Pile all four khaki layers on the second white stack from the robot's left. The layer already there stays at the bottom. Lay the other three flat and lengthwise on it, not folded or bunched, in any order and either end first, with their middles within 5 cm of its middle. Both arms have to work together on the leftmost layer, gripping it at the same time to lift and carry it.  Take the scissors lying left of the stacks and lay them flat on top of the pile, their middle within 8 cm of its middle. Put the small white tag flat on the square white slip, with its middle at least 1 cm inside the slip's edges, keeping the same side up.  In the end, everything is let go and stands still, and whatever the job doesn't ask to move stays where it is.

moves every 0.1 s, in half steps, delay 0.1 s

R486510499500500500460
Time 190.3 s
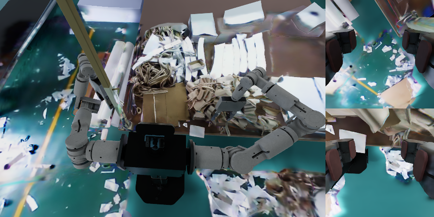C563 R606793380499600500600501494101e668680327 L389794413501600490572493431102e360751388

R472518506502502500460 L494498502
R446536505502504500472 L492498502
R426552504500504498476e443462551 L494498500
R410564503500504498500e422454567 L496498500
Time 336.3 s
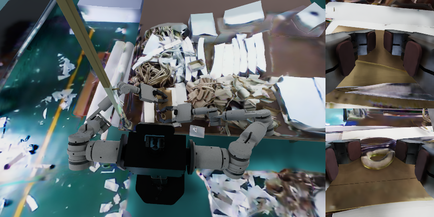C563 R496837406414549512514500599057e655742361 L507838449579560509512499401025e372785374

R498484498 L500502500
R500480498
R500482500 L500502500
R498484498
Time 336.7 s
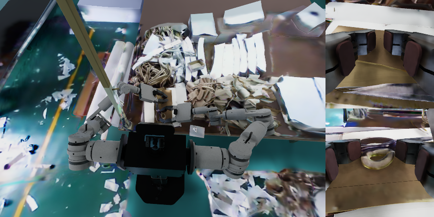C563 R495835406414550512513499599057e655740361 L508838449579560509512500401025e372785374

R500492500 L498502500
L496500500
L492500502500496502500
L490502505
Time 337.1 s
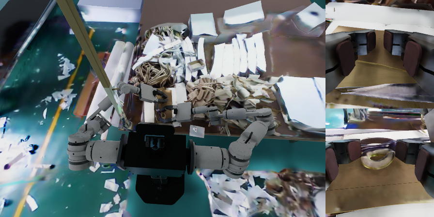C563 R495834406414550512513499599057e655739361 L508838449579560510513499401025e372785374

L488502503500496504500
L484500505498494504500
L482502507498494504500
L480502507500494504500
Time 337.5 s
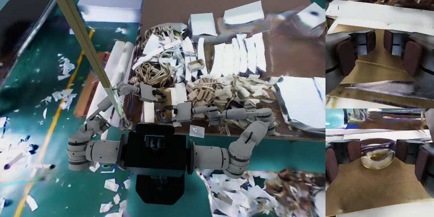C563 R495834406414550512513499599057e655739361 L506837450577562512516499401025e371785374

L480500505500494504500
L480502505498492504500
L482502507500494504500
L484502505500496504500
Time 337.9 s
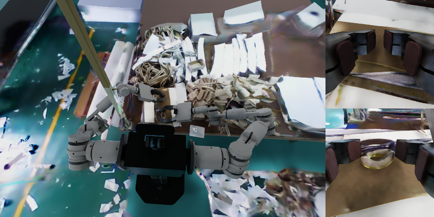C563 R495834406414550512513499599057e655739361 L501837452575564516522499402025e369785373

L486500505498494504500
L488500505
L492500502
L494500502500498502500
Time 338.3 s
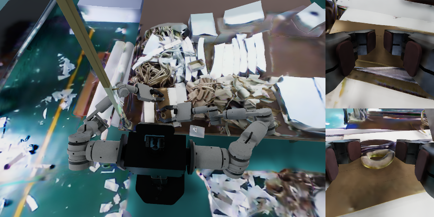C563 R495834406414550512513499599057e655739361 L499837453573566518524499403025e368785373

L496502500
hold
hold
hold
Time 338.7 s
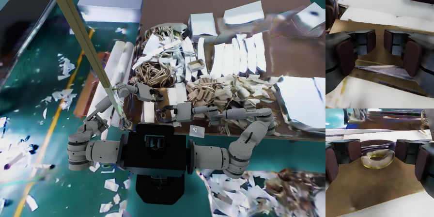C563 R495834406414550512513499599057e655739361 L498837453572567518525499403025e367785373

L498494500
L498486500
L496478500
L496472500
R500498498 L488470503
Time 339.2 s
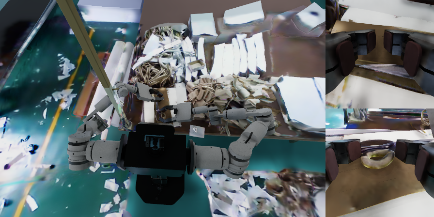C563 R495834406414550512513499599057e655739361 L497835453572567518525499403025e367783374

R502494500 L480470503500500502500
R502490500 L466468502498498506500
R502486498 L458464503499500510500
R502488498 L454462505501500512500
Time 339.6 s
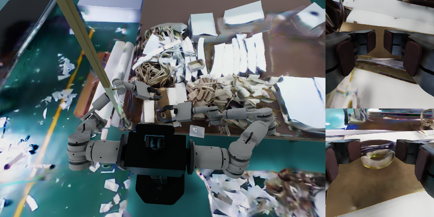C563 R496832406414550512513499599057e656738361 L492829452569570517525499403025e364779376

R502492498 L452462505499500510500
R506496496 L452468503499500510500
R510500495500502500500 L456470505501498510500
R516502495500508500500 L468480504500500508500
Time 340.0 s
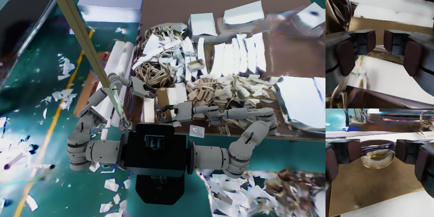C563 R497831405414550512514499599057e657737360 L482822453563576517526500403025e361771380

R521502491500510500500 L480486501
R521500489498510500500 L490492501
R521500491498510500500 Le494488504
R516502493500508500500 Le496488504
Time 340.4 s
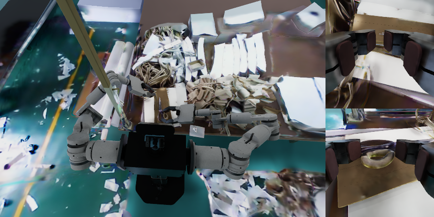C563 R501831404415550518521500598058e663742353 L478819453561577516525501403025e359768381

R512504495
R508504496
R504508500e503514490
R502510500e502518492
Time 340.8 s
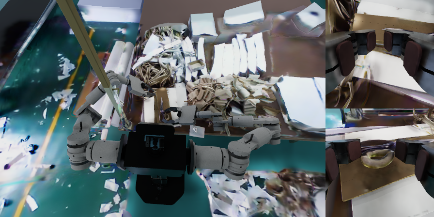C563 R503832403416550520523500597058e666745349 L477819453561577516525501403025e358767382

R502514500e502520492
R500512500e502518492
R500508500e502516492
R500504500
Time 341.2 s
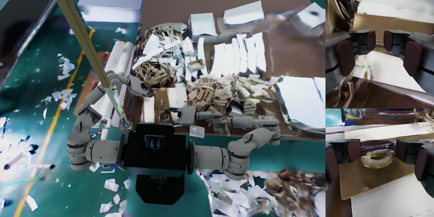C563 R503834403416550520524500597058e666747348 L477819453561577516525501403025e358767382

hold
hold
hold
hold
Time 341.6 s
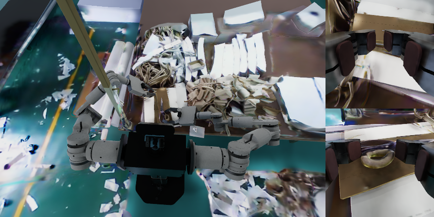C563 R504834403416550520523499597058e666748348 L477819453561577516525501403025e358767382

R502502500
R502504500
R500504500
R500504500
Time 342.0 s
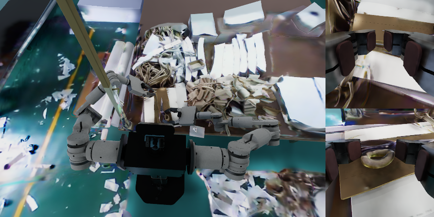C563 R503834403416550520523500597058e666748348 L477819453561577516525501403025e358767382

R500506500
R500504500
R500504500
R502504500
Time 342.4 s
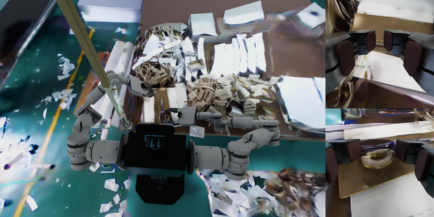C563 R504835403416550520523500597058e666748348 L477819453561577516525501403025e358767382

R502504500
R502504500
R500506500
R500504500
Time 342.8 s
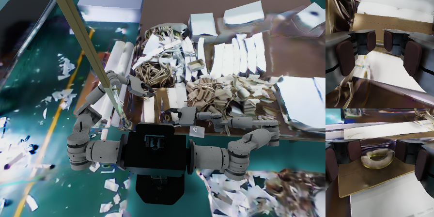C563 R504836403416550520524500597058e666749347 L477819453561577516525501403025e358767382

R500504500
R500506500
R502504500
hold
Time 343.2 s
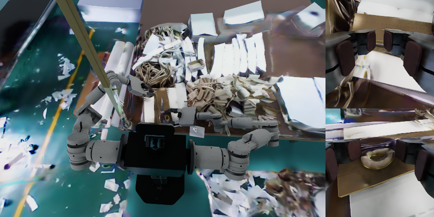C563 R504837403416550520524500597058e666750347 L477819453561577516525501403025e358767382

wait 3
R500498500
R498496500
R498496502
R500496502
R500496500
R500496500
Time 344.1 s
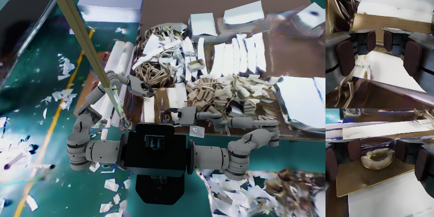C563 R504837403416550521524500597058e666749348 L477819453561577516525501403025e358767382

R500496502
R498496502
R498494502
R500494502
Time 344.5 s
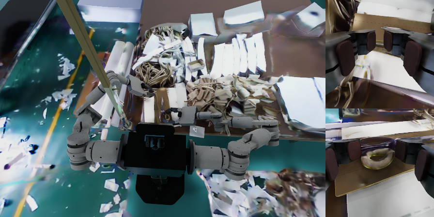C563 R505836404416550521524499597058e666749348 L477819453561577516525501403025e358767382

R498496502
R498496500
R498496502500502500500
R498498504
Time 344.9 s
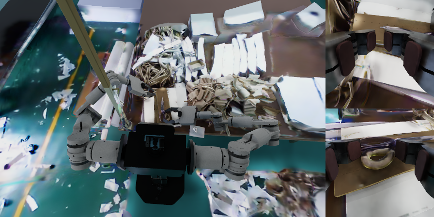C563 R505836405416551521524499597058e666748348 L477819453561577516525501403025e358767382

R498500502
R500500504500502500500
R498498504
R498498504498502498500
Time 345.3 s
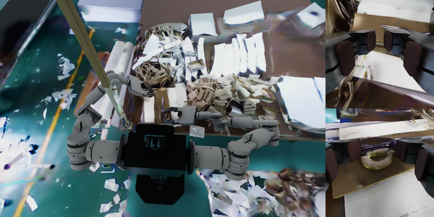C563 R505836405417551522526499597058e666749348 L477819453561577516525501403025e358767382

R500498504
R498498502
R498498504500502500500
R498498504
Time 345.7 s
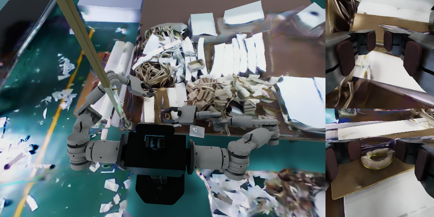C563 R505836406418552523527500596058e665748349 L477819453561577516525501403025e358767382

R498498502
R498498504500502498500
R498500506
R498498504500502500500
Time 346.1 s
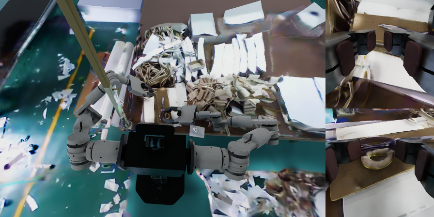C563 R504836407418553524528500596058e665748349 L477819453561577516525501403025e358767382

R498498504
R498498502500502500500
R500500504
R498500504500502498500
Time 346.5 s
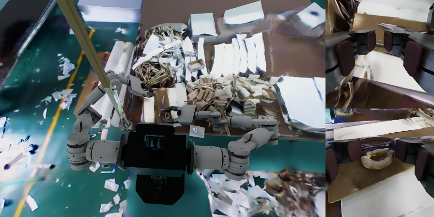C563 R504836408419553525530500596058e665749349 L477819453561577516525501403025e358767382

R498498504
R498496502
R500498504500502500500
R498500506500504498500
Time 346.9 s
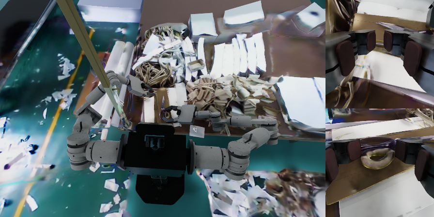C563 R504836409420553526531499595058e664748350 L477819453561577516525501403025e358767382

R498500504e495488510
R498496502e495486510
R500500504502500498500
R500500506
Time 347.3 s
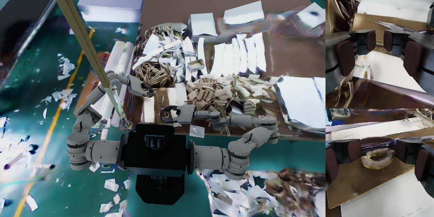C563 R503835410420554527532500595058e664747351 L477819453561577516525501403025e358767382

R498500504500502500500
R498500504500504498500
R498500502e494488508
R498496504
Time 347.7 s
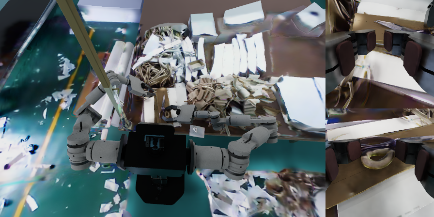C563 R503835411422555529535500594058e663747352 L477819453561577516525501403025e358767382

R500500506
R500500504500502500500
R500498504
R498498504e495486510
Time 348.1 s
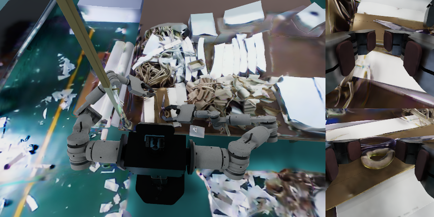C563 R504836412422555530535499594058e662746353 L477819453561577516525501403025e358767382

R498500504498502498500e493484512
R500500506
R498500500
hold
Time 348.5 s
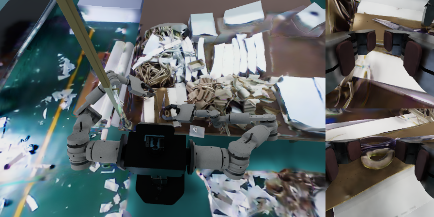C563 R504836413423556530536500593058e662744354 L477819453561577516525501403025e358767382

R500502502
R500504502
R498504500
R498502500
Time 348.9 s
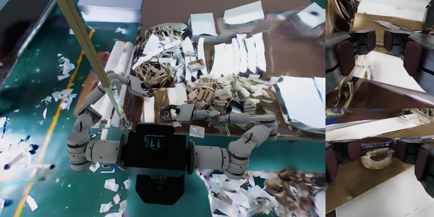C563 R503836412422556530536500593058e661745354 L477819453561577516525501403025e358767382

R500502502
R500504502
R500504500
R500504500
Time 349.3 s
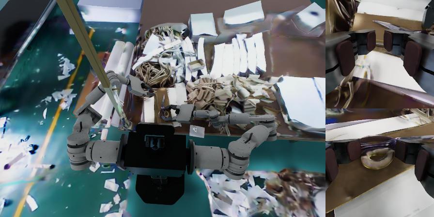C563 R503836412422556529536500593058e661745354 L477819453561577516525501403025e358767382

R500504500
hold
hold
hold
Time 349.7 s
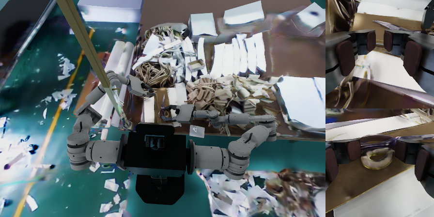C563 R503837412422556530536500593058e661746354 L477819453561577516525501403025e358767382

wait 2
R500500500500500500531
R502500500502500500531
R504500500502500500508
R504498498
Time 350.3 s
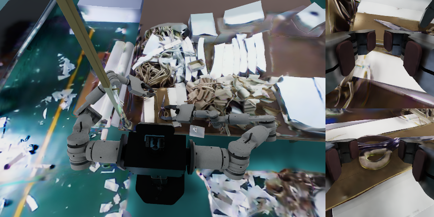C563 R502837413422555530536500593084e661746354 L477819453561577516525501403025e358767382

R506492498
R508490498
R510486499500500498500
R510480497498500496500
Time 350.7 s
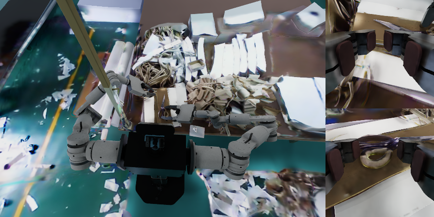C563 R503836412422556530535500594084e662744354 L477819453561577516525501403025e358767382

R508472498498498494500
R508468500498498492500
R510466501499500490500
R510464499499500490500
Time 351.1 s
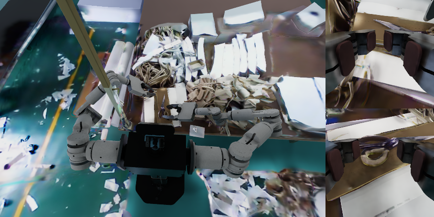C563 R507831412426561528536500593084e661730357 L477819453561577516525501403025e358767382

R517462491498498492500
R525460484500498492500
R535458478499500490500e493398482
R540456472497500490500e492392472
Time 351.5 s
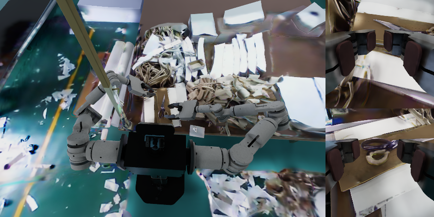C563 R511823409429566526535500594084e658711358 L477819453561577516525501403025e358767382

R542458473499498490500
R540460474499498490500
R531470480500500494500
R521480489
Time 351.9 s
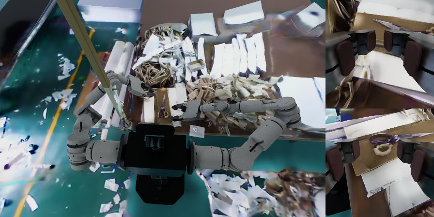C563 R519815402434571524535500594084e657693352 L477819453561577516525501403025e358767382

R510490493
Re496492498
Re494492502
Re494492502
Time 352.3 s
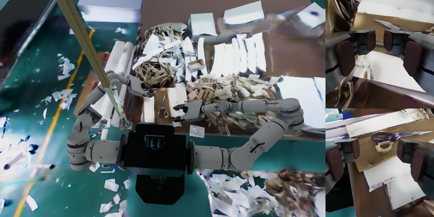C563 R521814400434572524534500594084e659691349 L477819453561577516525501403025e358767382

Re494492502
Re494492502
Re494492502
Re494492502
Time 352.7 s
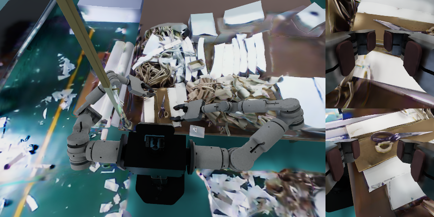C563 R521814400434572524534500594084e659691349 L477819453561577516525501403025e358767382

Re494492502
Re494492502
Re494492502
Re494492502
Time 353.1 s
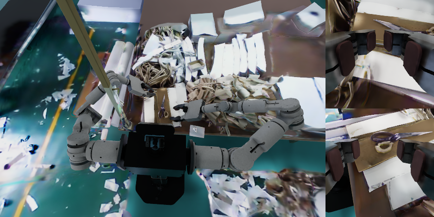C563 R521814400434572524534500594084e659691349 L477819453561577516525501403025e358767382

Re494492502
Re494492502
Re494492502
Re494492502
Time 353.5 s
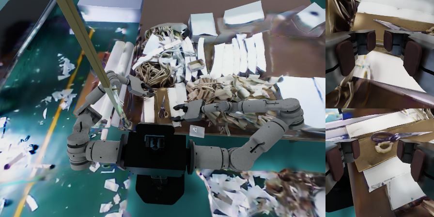C563 R521814400434572524534500594084e659691349 L477819453561577516525501403025e358767382

Re494492502
done
